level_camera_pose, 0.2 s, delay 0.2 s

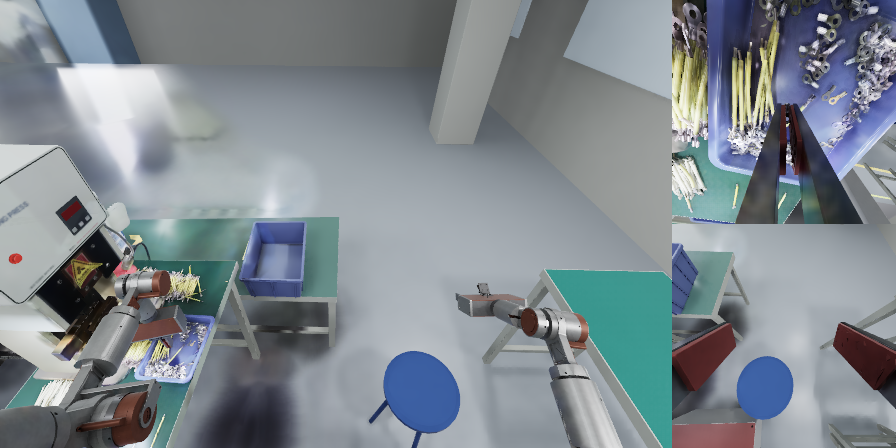R 441 789 548, 2 70 71, 100 -3 0, 84. L -534 906 452, -1 100 0, 97 1 24, 3. Base. Camera 955, 0 66 75, 100 0 0
R610697387502570571600497500084 L367726363499600500597501524003 B500500500

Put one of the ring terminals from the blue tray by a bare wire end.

L372726346498600500598502521000
